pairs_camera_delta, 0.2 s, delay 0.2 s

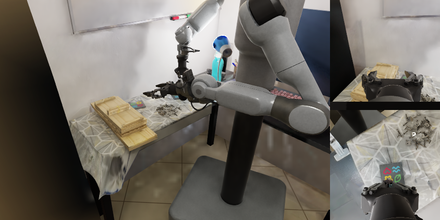R 104 -142 1476, 1 91 41, -99 7 -14, 1. L -65 -92 1081, -76 -5 65, 60 -43 67, 89. Camera 682, 0 -86 -51

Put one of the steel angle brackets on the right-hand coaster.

R: position x=+7 y=+16 z=+26 rotation rx=+0.2 ry=+0.9 rz=+0.4 grip=-1
